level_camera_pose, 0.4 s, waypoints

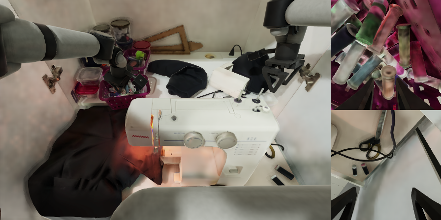R 369 333 430, 14 96 -25, 81 4 58, 69. L -187 417 528, -16 97 18, -41 10 -91, 28. Base. Camera 558, -1 72 69, 100 1 0
R592583358514596475581504558069 L453604382484597518459510409028 B500500500

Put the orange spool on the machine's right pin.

R592583358514596475581504558070 L453605382483597518459510409000
